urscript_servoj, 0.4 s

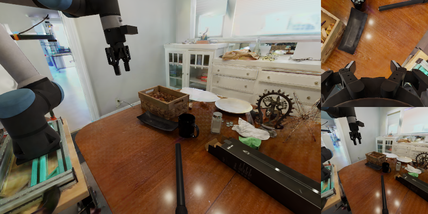R joints -213 -108 118 -104 -93 19, 378 -99 335, 2 -8 -100, -78 -62 3, 75. Camera 145 -685 462, 51 73 -45, 80 -60 -6
servoj([-3.7129, -1.8836, 2.0587, -1.8124, -1.6248, 0.3270])
rq_move(31)

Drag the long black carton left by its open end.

servoj([-3.8162, -1.6221, 2.0001, -2.0689, -1.6725, 0.4227])
rq_move(73)
